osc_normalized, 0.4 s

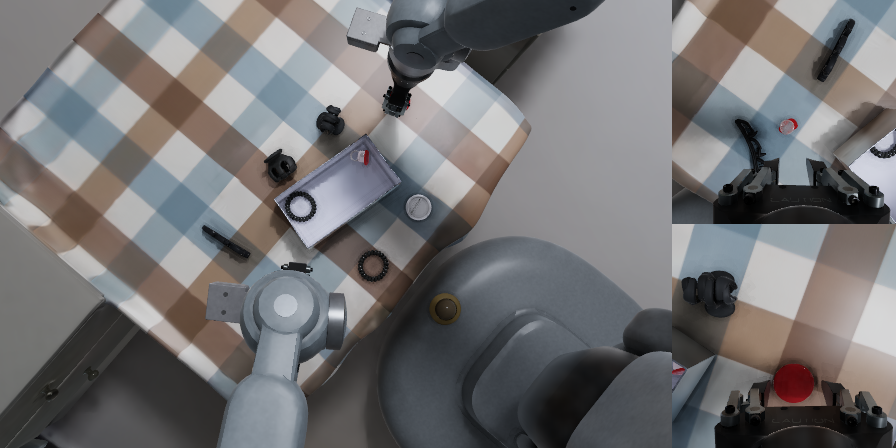R 472 -215 20, 0 0 -100, 34 -94 0, 54. L 388 136 90, 5 -1 -100, 58 -82 4, 29. Camera 373 57 952, 4 -4 -100, -76 -65 0

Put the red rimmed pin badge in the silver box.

[0.003, 0.003, -0.027, 0.000, 0.000, 0.000, 0.72, -0.151, 0.207, -0.268, -0.032, 0.026, 0.431, 0.43]
